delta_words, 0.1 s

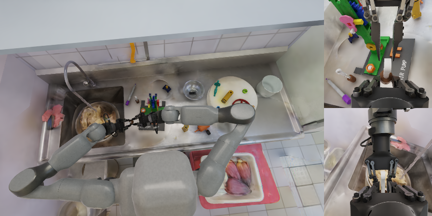R -213 1039 275, -80 60 1, -24 -33 91, 23. L -231 1115 295, 52 74 41, 26 33 -91, 27. Camera 1285, -1 94 34, 100 2 0

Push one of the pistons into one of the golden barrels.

R left 8 down 5 near 1 tipaway 0 close 1 L right 0 close 27
